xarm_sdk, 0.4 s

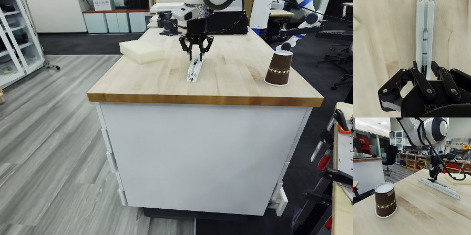R 689 -113 53, 7 -15 -99, -93 -36 -1, 40. Camera 276 635 332, 47 -67 -57, -83 -56 -2
arm.set_servo_cartesian([689.1, -112.6, 52.7, -179.7, -9.7, -68.7])
arm.set_gripper_position(384)

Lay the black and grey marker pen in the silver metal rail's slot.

arm.set_servo_cartesian([685.2, -106.6, 95.6, -179.7, -9.7, -68.7])
arm.set_gripper_position(557)
